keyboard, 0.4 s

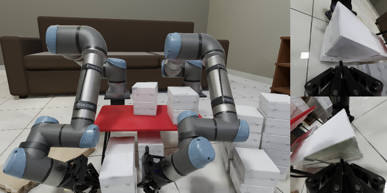R -148 518 573, 70 61 38, 4 50 -87, 0. L -9 516 577, -56 73 39, -5 -50 87, 1. Camera 569, 0 28 96, 100 -1 0

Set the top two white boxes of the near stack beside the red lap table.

R> a2 w24 x1 L> a1 w23 x1
